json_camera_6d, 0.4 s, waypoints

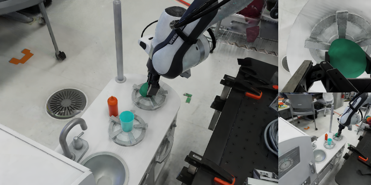R 37 -13 1029, -20 63 75, -3 76 -65, 55. Camera 820, 0 -65 -76
{"arm": {"position": [0.037, -0.013, 1.029], "rotation": [0.979, 0.155, 0.130, -0.034, 0.759, -0.650], "gripper": 0.055}}

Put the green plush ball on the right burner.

{"arm": {"position": [0.038, -0.018, 1.025], "rotation": [0.979, 0.158, 0.125, -0.039, 0.757, -0.652], "gripper": 0.087}}
